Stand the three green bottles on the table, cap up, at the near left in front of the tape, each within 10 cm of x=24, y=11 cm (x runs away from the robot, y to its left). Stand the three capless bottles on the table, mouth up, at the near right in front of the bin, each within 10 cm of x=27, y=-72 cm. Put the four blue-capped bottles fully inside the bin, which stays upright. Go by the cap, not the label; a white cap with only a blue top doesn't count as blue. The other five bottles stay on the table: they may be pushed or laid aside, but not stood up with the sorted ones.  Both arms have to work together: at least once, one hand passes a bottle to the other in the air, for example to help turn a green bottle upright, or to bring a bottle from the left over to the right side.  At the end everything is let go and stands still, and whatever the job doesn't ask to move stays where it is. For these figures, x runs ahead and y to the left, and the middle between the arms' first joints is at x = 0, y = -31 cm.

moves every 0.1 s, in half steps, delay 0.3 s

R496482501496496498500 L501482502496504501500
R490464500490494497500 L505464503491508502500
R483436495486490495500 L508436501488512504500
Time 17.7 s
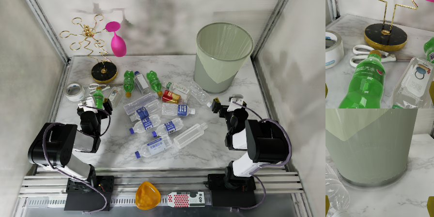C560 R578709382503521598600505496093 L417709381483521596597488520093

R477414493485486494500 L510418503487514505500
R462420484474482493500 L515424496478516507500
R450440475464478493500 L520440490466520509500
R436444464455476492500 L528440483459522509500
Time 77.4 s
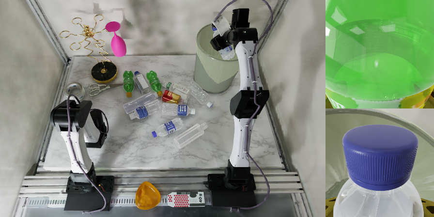C560 R567670442486568572580465549057 L383725363409517539539500592056

R502634532478512504490
R502612529484510502490
R503612523484510502490
R500612520483508501490
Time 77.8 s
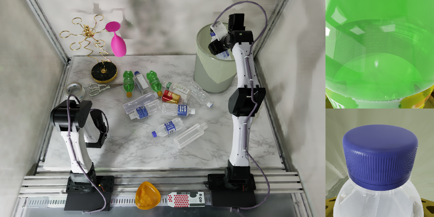C560 R567681443486574566583472549057 L383725363409517539539500592056

R500610520484506500490
R500602523487506500490
R499602521487504500490
R497602522487504500490
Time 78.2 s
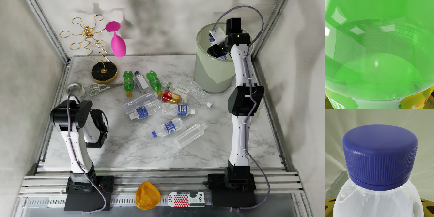C560 R568688442487578561584477549057 L383725363409517539539500592056

R497602522487504500490
R499600521487504500490
R499596521490504500490
R499592521490504500490
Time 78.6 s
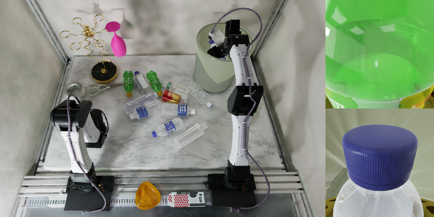C560 R568692442487580558585478549057 L383725363409517539539500592056

R497590522492504499490
R498578527494504499490
R500574526
R498574527
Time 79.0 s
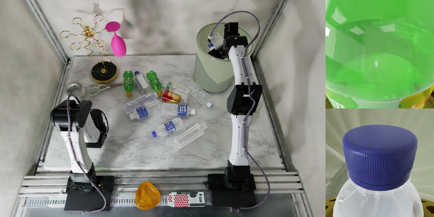C560 R568697441487583554585481550057 L383725363409517539539500592056

R497568525
R497562525
R497562525
R497556525
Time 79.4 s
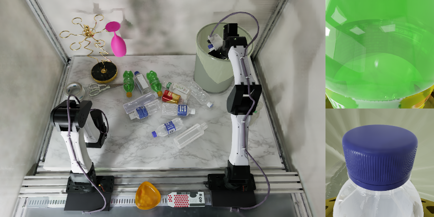C560 R568699441487584553585481550057 L383725363409517539539500592056

R497538522
R495534517
R494534515
R493532513
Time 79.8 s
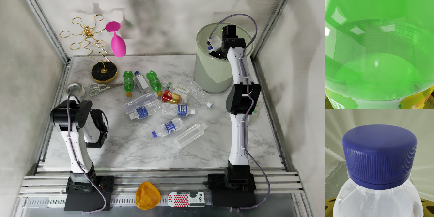C560 R569702442489584553585481548057 L383725363409517539539500592056

R492532509
R492532509
R491532507
R491532507
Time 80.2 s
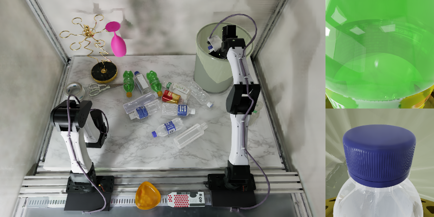C560 R569702443490584554586480547057 L383725363409517539539500592056

R491530505
R491528502
R490528500495498504490
R490528497494498502490
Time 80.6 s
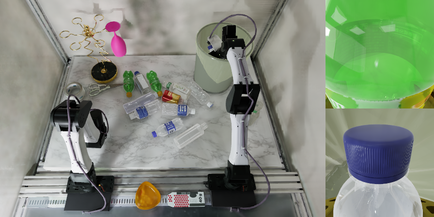C560 R569703444490583555586479547057 L383725363409517539539500592056

R490528497494498502490
R491498502502498503517 L500500500500500500533
R491468505510498503517 L500500500500500500533
R490468503508498504515 L500500500500500500528
R494460505510498503500
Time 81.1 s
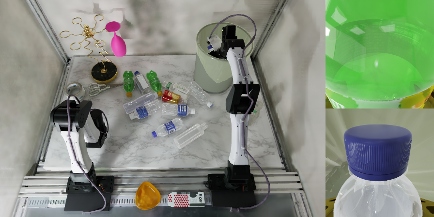C560 R569703444490583555586479547057 L383725363409517539539500592058

R497458505511498501500
R499456506511498501500
R498458504511498501500
R498458504510498503500
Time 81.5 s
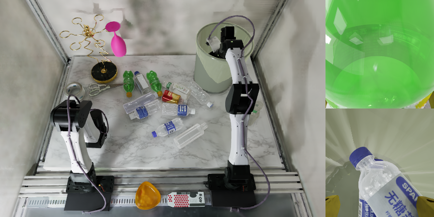C560 R568705444490583554586480547073 L383725363409517539539500592087

R499436506513500507500 L509498495
R501412507517504512500 L521496491
R508384507524510517500 L529494488
R511370501524514521500 L525486483
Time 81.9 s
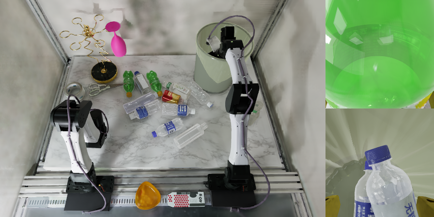C560 R568705445490583555586479547073 L383725363409517539539500592087

R511390494518512516500 L513480485507492499500
R518370491520512520500 L508480484507490499500
R526350485524514521500 L509482483507490499500
R530364479520514520500 L507484487506492501500
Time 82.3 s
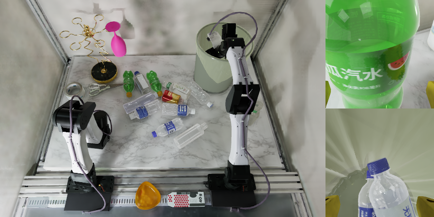C560 R566698446486579559588483544073 L388726362411519542543503590087

R531366465517516522500 L510482487507492502500
R526364459517516525500 L510480487507490502500
R522380460514514522500 L509478488510490503500
R519384450510514520500 L509472493511492501500
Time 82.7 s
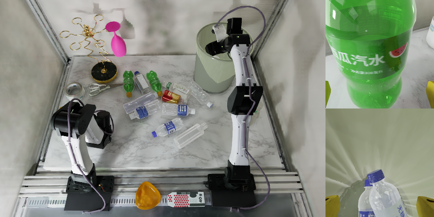C560 R568686447483573566592488537073 L390726360411520541542503590087

R517392438506516521500 L511472494511492501500
R515408435502514519500 L512470496511492501500
R514412420499514518500 L518466496510494503500
R513414413498516517500 L522462493510496503500
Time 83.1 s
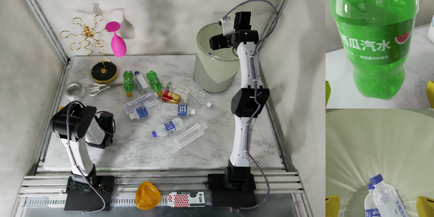C560 R569673443480567571595495531073 L392727358411520541542504591087

R510420403495516517500 L532458492506502501500
R509420399495518517500 L537452492503508498500
R507426395492518516500 L542452495498512497500
R506434394491518515500 L545456495492516496500
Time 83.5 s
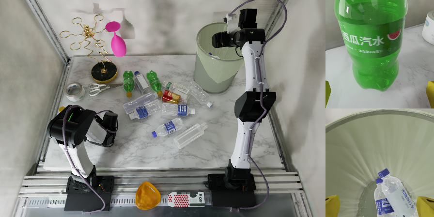C560 R569664435479567571597504525073 L397725358412521543544502590087

R504446392488520514500 L545464505487520493500
R502456389485522514500 L545468513484522490500
R500466386483524514500 L543468522482522486500
R501474385480526513500 L543468532479524486500
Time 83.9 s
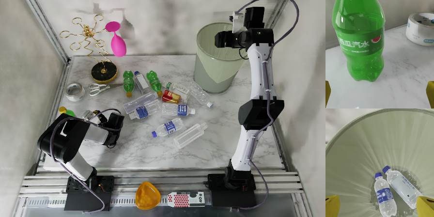C560 R568655423479567571598512517073 L404719358417524550552502585087

R495498387476526514500 L542468541476526486500
R490516391471528515500 L542470544476526486500
R491538398466528514500 L541470549476528486500
R493548407466528514500 L540468550476528486500
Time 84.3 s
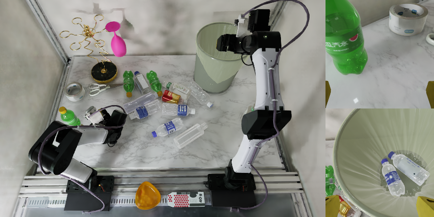C560 R567651409480571568597521507073 L411716361425534557562504578087

R492554412464528513500 L538466552476528486500
R493556414464528513500 L535464554479526486500
R491554418464528513500 L533464555479526486500
R491554418463528511500 L535468554479526486500
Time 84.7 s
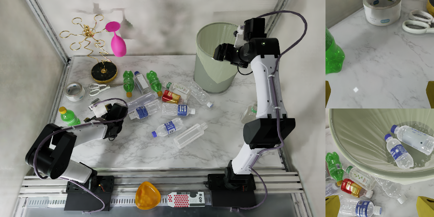C560 R564658397480580557595530492073 L418715367437547562573509568087

R491556418463528511500 L534472552478528484500
R491556418462528510500 L535478551476528486500
R490556416460528511500 L537482550475528487500
R489554417460528511500 L540482550476528486500
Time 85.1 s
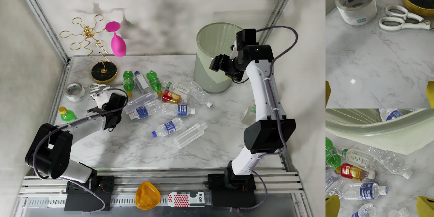C560 R561670388478588543591534475073 L424711375449558564582509557087

R487556416459526509500 L541482549476528486500
R485554413457526511500 L540482548476528486500
R481552414457526511500 L541484546478528484500
R479552415456526512500 L543484545479528486500
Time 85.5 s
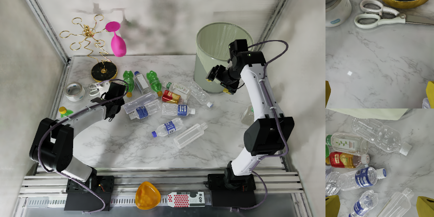C560 R558682380478593528584533457073 L430710383462569562589510545087

R478554413456526512500 L543488542479528486500
R478556413453526511500 L545490544479530486500
R476558414452526510500 L545494541479530486500
R474556419452526510500 L544498537479528486500
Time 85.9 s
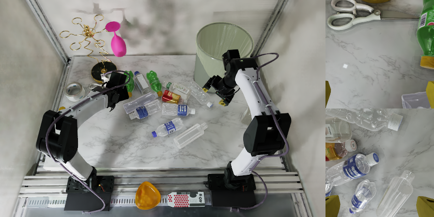C560 R555693372476596513577527442073 L437709390475578557595508532087

R482538435462520507500 L531494524486522488500
R484538444465518507500 L528498519487518490500
R485538451468516505500 L522498516491516492500
R483544450465514504500 L523498523491514492500
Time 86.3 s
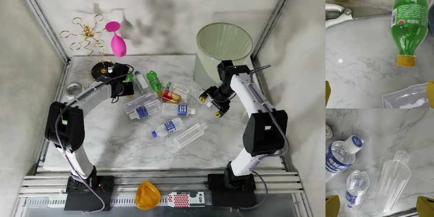C560 R552701364472596499569519430073 L444710395485584552598505519087

R485536456470512503500 L516494520495512494500
R489528463475510504500 L515492519497510492500
R492522463478508502500 L511490517498508494500
R493522465478508502500 L512490519499508496500
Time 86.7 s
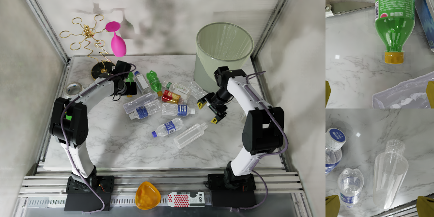C560 R549708358469594489562511422073 L449713397493589545599503510087

R493522465478506502500 L509490518499508496500
R493520465478506502500 L509488518501506494500
R494518464478504502500 L511488517501506494500
R494518464478504502500 L511486517501506494500
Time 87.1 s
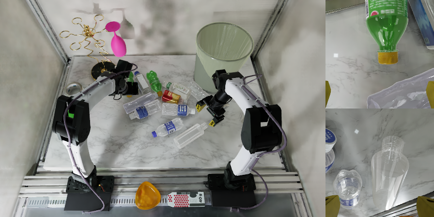C560 R547712356467593485559508419073 L451715397495590543600502506087

R496514465480504500500 L509486518502506496500
R498508468483502501500 L505484516
R499504470484502500500 L504482515
R501502469484502500500 L504480515
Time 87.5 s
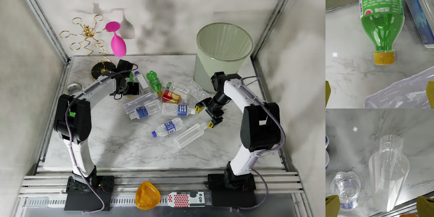C560 R546714355465592483557506418073 L452716398497591541600501504087

R501502469484500500500 L504480515
R502502468484500500500 L503484513
R502502470484500500500 L499492508
R503500472486500498500 L495498504
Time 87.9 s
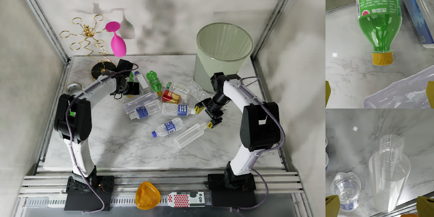C560 R546715355465592482556506417073 L453716398498591541600501503087

R503500478489500499500 L494500502
R502498483493500501500 L497500502
R501498489
R501498494
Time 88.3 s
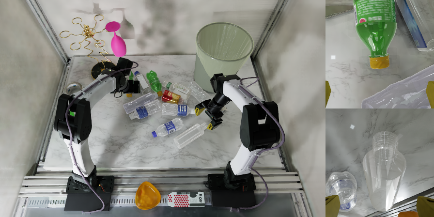C560 R546715353465591479556502417073 L453714400500591543600500502087

hold
hold
hold
R501498504
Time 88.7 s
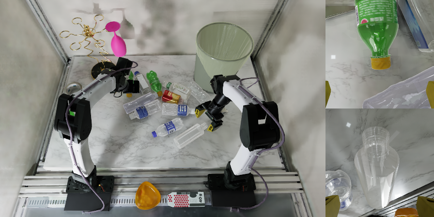C560 R546715351465590476556499417073 L453714400499591542600500502087

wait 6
R494516499502500499516 L501518504500492500471
R488536494502500499516 L502538509500486500471
R482556494503502500509 L503556513500482500484
R479562499 L502560519503482500500
R480550510508504501500 L499544521507484499500
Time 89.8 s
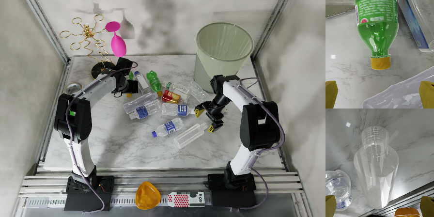C560 R546716350465590475556499417084 L453715400499591542600500503067

R482544519508504501500 L499536518508490501500
R485542520508502501500 L498534517508492501500
R485544517506502501500 L497538512507494502500
R487540513 L495540507505494503500
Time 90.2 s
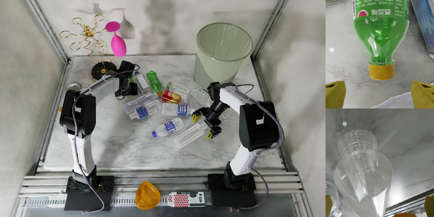C560 R545723347465590473556497417089 L453723401497592538600499509059

R487534513 L494536505505496503500
R489530511 L494530505505496503500
R490530510 L493528508505496503500
R490530510 L492530506505498503500
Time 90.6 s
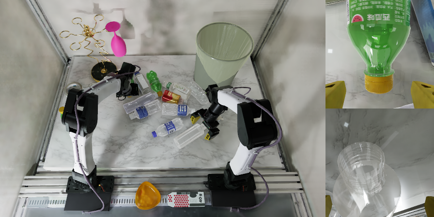C560 R543728347465590475556498417089 L453727403497592540599499511059

R492530509 L492530503
R492524509 L493526501
R492518509 L496520501
R492514509 L494516499
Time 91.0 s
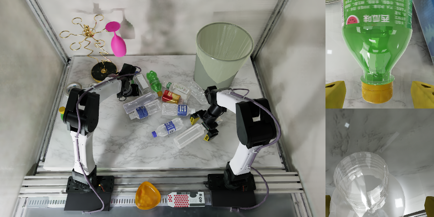C560 R543731347465590475556499417089 L454730404497591541599498511059

R493512508 L494516499
R494512505 L493516498
R494512505 L493516498
R494510505 L495512497
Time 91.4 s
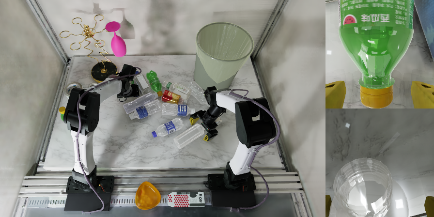C560 R543732348465590476556500417089 L454730404497591541599498511059

R497506505 L496506501
R498504504
hold
hold
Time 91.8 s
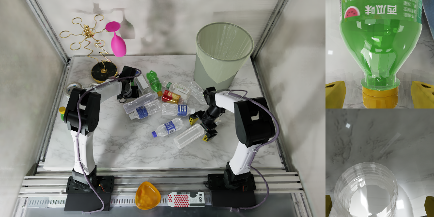C560 R542733348465590476555500417089 L453732404496591541599499511059

hold
hold
R500500497500500500460 L500500497497500500460
R502500499500500500460 L500500497499500498460
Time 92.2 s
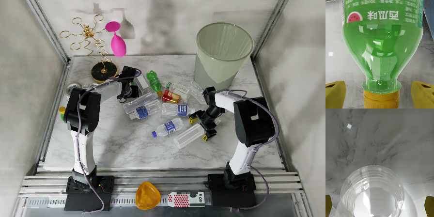C560 R542733349465591477555500417089 L453732404495590543599500512059

R502498499500500500460 L500500497499500498461
R501498502500500500460 L500500497497500500473
R500498500500500500460 L503500498499500498473
R501498502500500500460 L502500499499500498473
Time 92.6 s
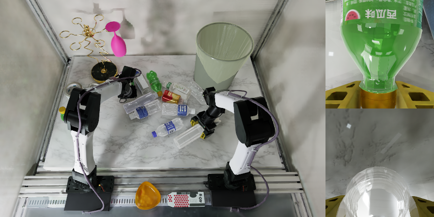C560 R542734348464591477555500417058 L453732404495590543599500512028

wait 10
R500486500 L500482497
R500476500 L500464497
R500456500 L500434497
R498438501 L502404499
R506414501508498497490 L503384485504502502490
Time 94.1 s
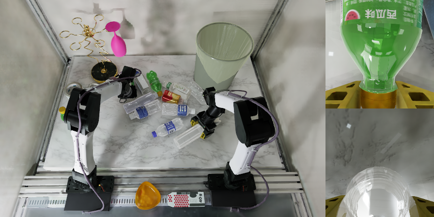C560 R542733348465590476555500417057 L453732404495591542599500511028

R515398496512498493490 L503368472508504501490
R526402495517496486490 L501364456510508503490
R537420492518494481490 L504368446509512505490
R540444489516494478490 L502386448509514508490
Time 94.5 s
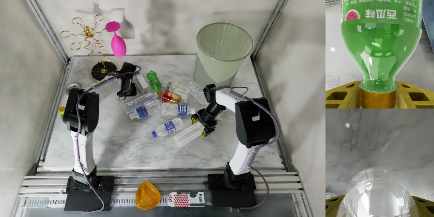C560 R542727349465590476555500416057 L452726402495592538599501511028

R544456491519494475490 L493398442504518512490
R546456497523492474490 L481406436501520517490
R541458501524492476490 L476414443499518518490
R545458503527492473490 L467416439497524522490
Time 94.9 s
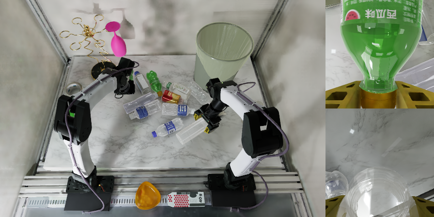C560 R544717348469594482556502417057 L454711395497592540600501507028

R548460506529490469490 L459418435494528525490
R552460508532490467490 L448420431491534530490
R555460508533490464490 L440422427489536534490
R557464508533490464490 L430430427486540537490
